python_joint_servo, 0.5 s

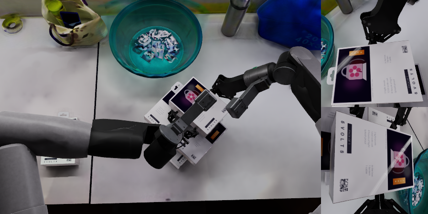R joints 91 53 -109 -70 19 -44 50, 491 -189 148, 7 63 -77, 61 59 54, 0. L joints -92 16 106 -110 -127 27 57, 390 -93 147, 45 -30 -84, -71 -69 -13, 70. Camera 147 -9 1021, 32 -1 -95, -2 -100 0
right.servo_j([1.580, 0.920, -1.904, -1.230, 0.327, -0.773, 0.876])
right.gripper.move(0.000)
left.servo_j([-1.600, 0.274, 1.849, -1.916, -2.223, 0.467, 0.991])
left.gripper.move(0.070)

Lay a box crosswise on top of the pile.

right.servo_j([1.556, 0.908, -1.908, -1.231, 0.319, -0.790, 0.856])
left.servo_j([-1.591, 0.269, 1.855, -1.899, -2.190, 0.449, 0.987])
